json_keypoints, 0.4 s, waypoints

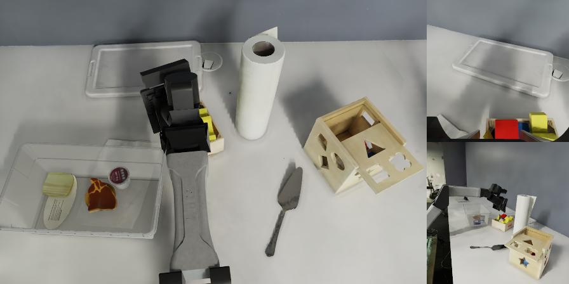R 613 94 123, 80 36 -49, 40 -92 -3, 55. Camera 142 -8 780, 51 0 -86, -2 -100 -1
{"arm": {"points": [517.7, 50.0, 181.5, 598.0, 128.0, 124.4, 628.1, 59.4, 122.2]}}

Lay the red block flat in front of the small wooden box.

{"arm": {"points": [546.7, 52.0, 162.4, 628.7, 129.0, 106.2, 658.2, 59.9, 104.9]}}
